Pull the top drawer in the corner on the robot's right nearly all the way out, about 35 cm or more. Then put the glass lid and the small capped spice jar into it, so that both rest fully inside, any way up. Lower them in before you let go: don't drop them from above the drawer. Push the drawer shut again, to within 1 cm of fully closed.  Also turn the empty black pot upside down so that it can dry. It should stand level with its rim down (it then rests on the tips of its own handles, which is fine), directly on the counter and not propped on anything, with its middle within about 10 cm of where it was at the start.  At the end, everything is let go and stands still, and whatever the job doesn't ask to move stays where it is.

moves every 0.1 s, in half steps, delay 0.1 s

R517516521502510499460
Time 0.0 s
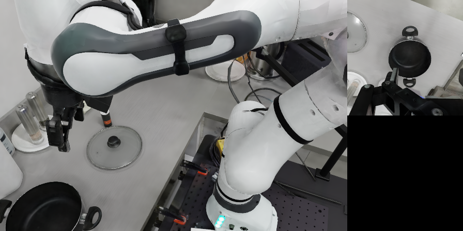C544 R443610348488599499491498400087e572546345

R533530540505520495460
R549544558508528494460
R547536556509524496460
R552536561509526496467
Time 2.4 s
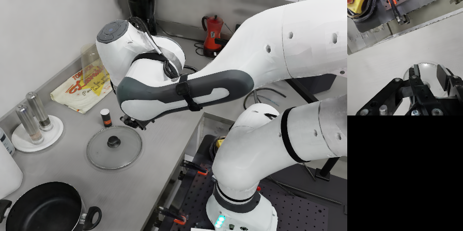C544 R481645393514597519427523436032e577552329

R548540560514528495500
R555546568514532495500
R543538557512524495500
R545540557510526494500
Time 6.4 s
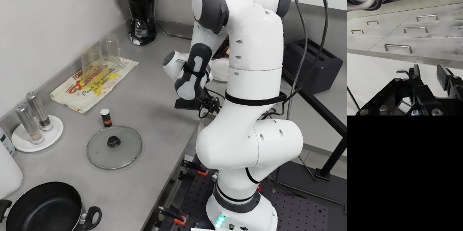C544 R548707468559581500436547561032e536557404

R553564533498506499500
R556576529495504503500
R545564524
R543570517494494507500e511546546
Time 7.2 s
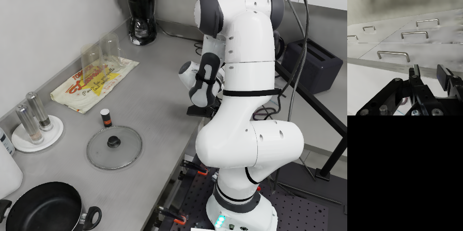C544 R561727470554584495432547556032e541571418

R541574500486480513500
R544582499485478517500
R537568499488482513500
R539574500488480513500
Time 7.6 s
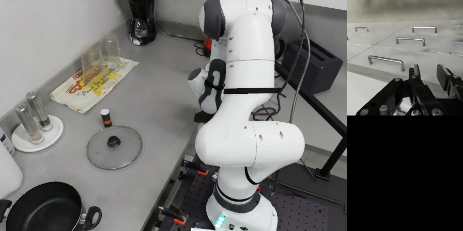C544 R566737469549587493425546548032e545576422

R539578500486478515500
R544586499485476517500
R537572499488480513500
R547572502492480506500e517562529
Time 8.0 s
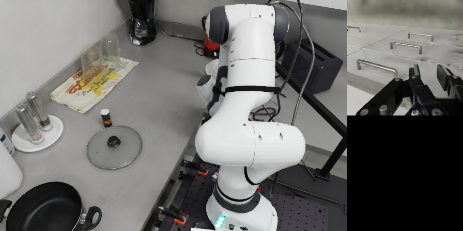C544 R572748467543590491417543537032e550585427

R555570504494480498500
R554568506497478495500
R560556514505480481500
R563542519512482470500
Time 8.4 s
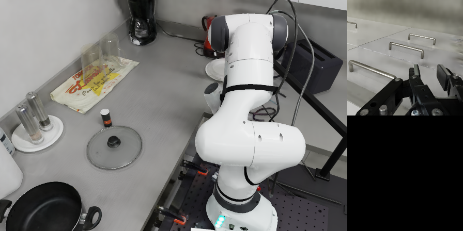C544 R581757466547588494416547529032e549593430

R546526520513488473500
R538514522516490471500
R538508522516492469500
R544502522517494467500
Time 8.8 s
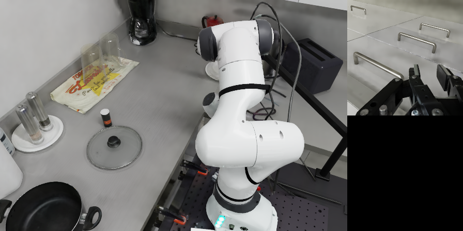C544 R585759468557582502421555528032e542599432

R537502518513496474500
R533502515512496478500
R531500514509496480500
R534498513509496480500
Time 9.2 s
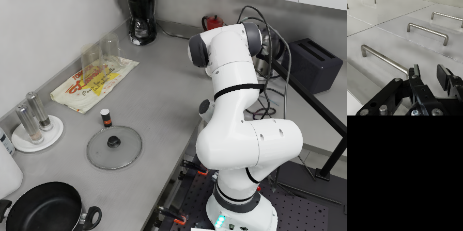C544 R589760469566575507427561530032e536603433

R532498513509496480500
R530498512511496480500
R530500512511496480500
R524500512508496486500
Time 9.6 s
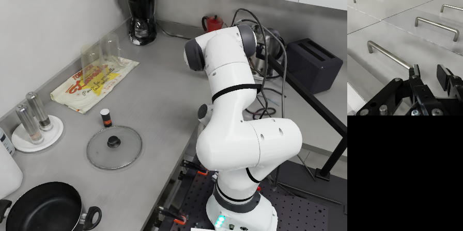C544 R593760470572568511432566532032e533605433

R518500511504496491500
R514498510504498493500
R513496507503498495500
R511494507503498495500
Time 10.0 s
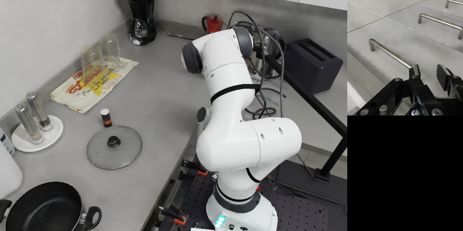C544 R593760471573567512433567533032e532607434

R509496506
R507496504
R505498503
hold
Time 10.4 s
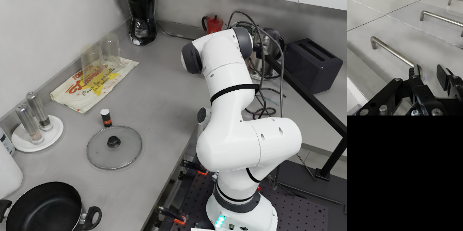C544 R594760471574566513434568533032e532607434

hold
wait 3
R508500510501494498500
R515500522503490497500
R521502530505486497500
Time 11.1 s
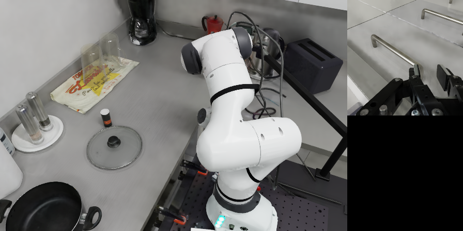C544 R596759473575565515434568532032e531608434

R522504533505484497500
R515506522502488499500
R510512515
R508516508
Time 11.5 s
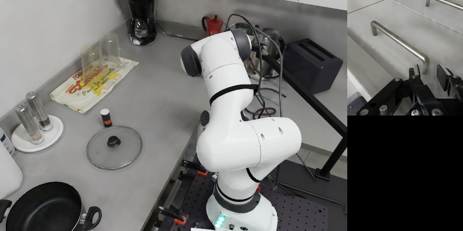C544 R599759477575562522434570529032e531610434

R511518507
R513520505
R511516505
R513516505
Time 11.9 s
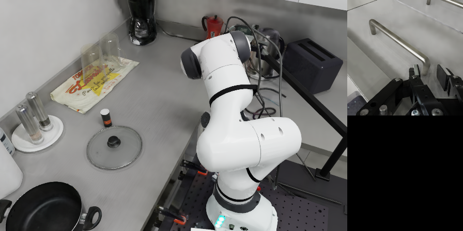C544 R600761477576562522435570528032e531612434

R513518507
R513516507
R514516510
R515516512
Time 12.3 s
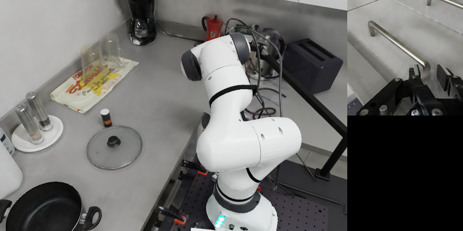C544 R601762477576561522435570528032e532613434

R515514514
R513510514
R510508515
R510508515
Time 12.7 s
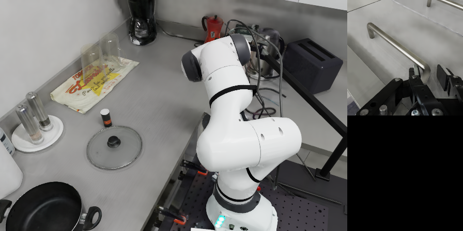C544 R602763476576561522435570528032e532614435

R510508515
R510508515
R510508515
R510508515
R510516494496504507500
R511524474492508508500
R497524448481516518500
R487524422473524526500
R486524420473524526500
R477522407468526529500
R471520399465524530500
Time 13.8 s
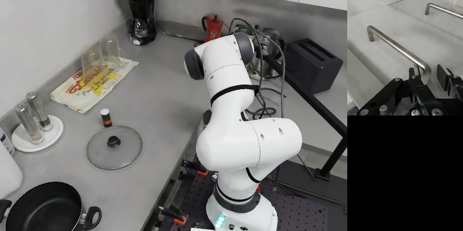C544 R601764473573567511433569527032e536611435

R467518396465524530500
R469516405472520528500
R469514413475518524500
R468508423475516523500
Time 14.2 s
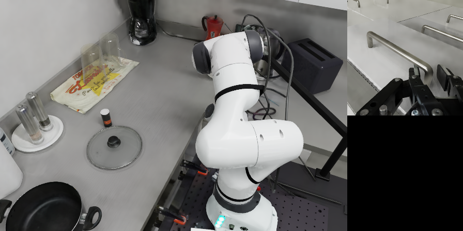C544 R600765466569573499430567525032e541609435

R465504435478514521500
R465498445480512520500
R468494450481512518500
R469490455481512518500
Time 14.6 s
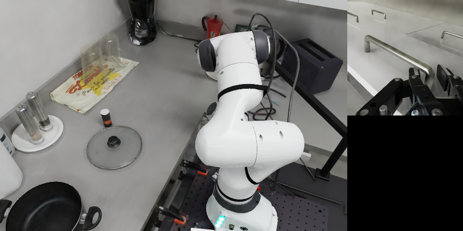C544 R598766461564576490427565523032e546608435

R469490455483510516500
R471488461486508515500
R474488466489508512500
R475488469491506510500
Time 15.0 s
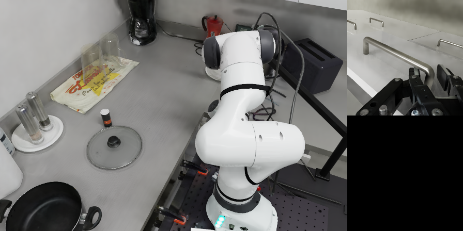C544 R597767459561578485425563522032e548606434

R476488473492506508500
R478488474494504507500
R478488474494506507500
R482488475494504507500
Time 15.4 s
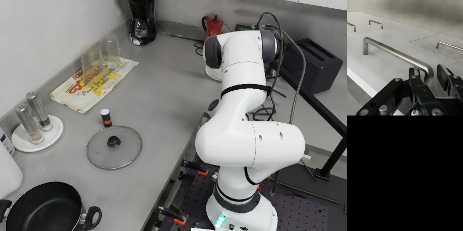C544 R596766458560578484425562522032e549606434

R487490480495504505500
R491492485
R496494491
R501496496
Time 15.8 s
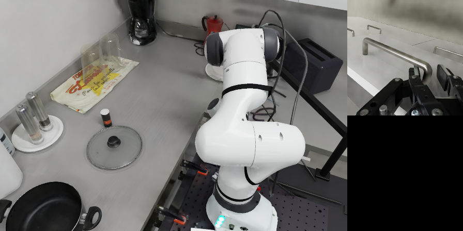C544 R593765455558579481424561522032e550604434

hold
R503500503
R505500503
R503500503
R490484506
R475466510
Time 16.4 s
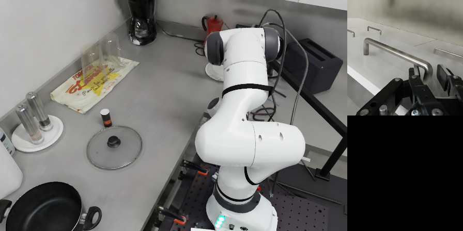C544 R593764455558579481424561522032e550601433

R466426510499508504500
R463390509499516510500
R469358508498524514494
R477338508500528516494
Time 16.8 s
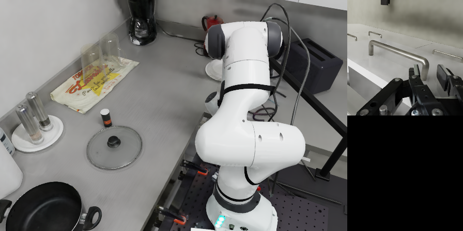C544 R588754456554580475424559527030e551593430

R470370527507518512487
R459410547515506506492
R450450555518496503494e468458479
R442488565521490497492
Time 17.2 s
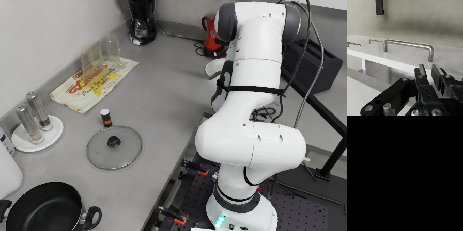C544 R583737460548584475423554534017e553579423

R438512577526486496491
R437524589531484494494
R459524576526486494500
R464532583528486495493
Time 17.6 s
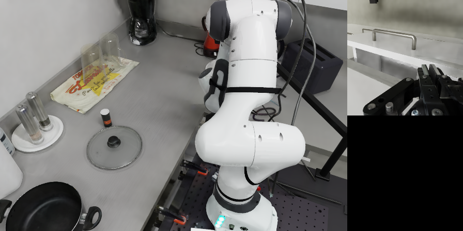C544 R573736467550585485421552533008e547578423

R463540594530484496493
R458546605534482497494
R460564597535488507500
R467582586534496519500
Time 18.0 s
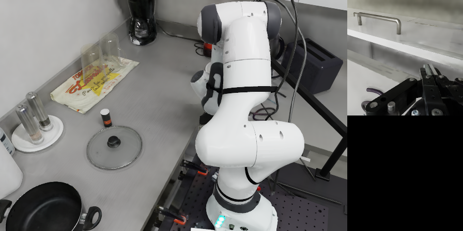C544 R566741478550587501419547535001e542583426

R482594568532502529500
R495598557528504534499e503594542
R501576544522504526499e500576533
R501554535514500516499
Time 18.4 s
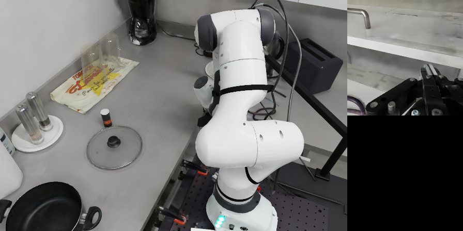C544 R565750481539592509415532541001e542588429

R490540522500488515499
R479532509491474518499
R476528498482464522499
R475526485476460527499
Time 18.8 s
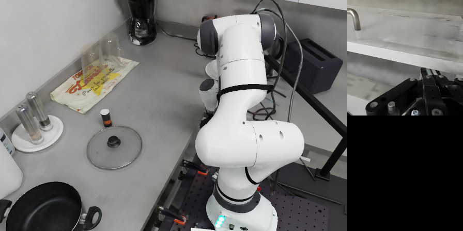C544 R564753482533594508410529533001e547592430

R472524472472460530499
R471520461470460529499
R470516455468460527499
R470514449469458525499
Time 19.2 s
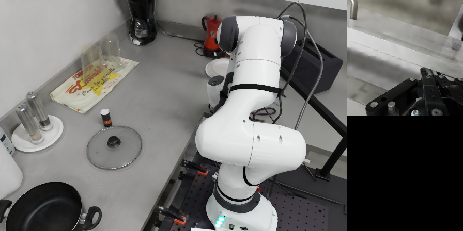C544 R562755479519598499402519510001e561592428

R471512445469458525499
R471512445469460525499
R473514445467460524499
R472516447467462524499
